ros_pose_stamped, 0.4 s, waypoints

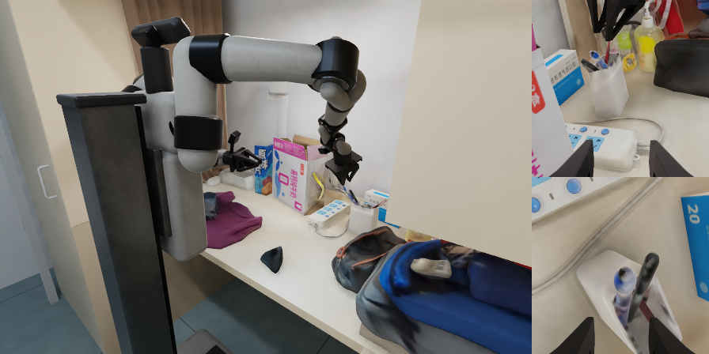R 484 -246 192, 44 4 -90, 82 -42 38, 25. L 369 51 222, 27 -96 -3, -95 -27 -14, 26. Camera -359 -616 526, 71 61 -34, 65 -76 0
right_pose: {position: {x: 0.4843, y: -0.2460, z: 0.1919}, orientation: {x: 0.819, y: 0.528, z: 0.199, w: 0.107}}
right_gripper: {position: 0.0249}
left_pose: {position: {x: 0.3691, y: 0.0509, z: 0.2217}, orientation: {x: 0.541, y: -0.474, z: 0.583, w: 0.378}}
left_gripper: {position: 0.0260}

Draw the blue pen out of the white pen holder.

right_pose: {position: {x: 0.5075, y: -0.2431, z: 0.1544}, orientation: {x: 0.819, y: 0.527, z: 0.198, w: 0.112}}
right_gripper: {position: 0.0251}
left_pose: {position: {x: 0.3689, y: 0.0509, z: 0.2215}, orientation: {x: 0.541, y: -0.473, z: 0.583, w: 0.378}}
left_gripper: {position: 0.0272}
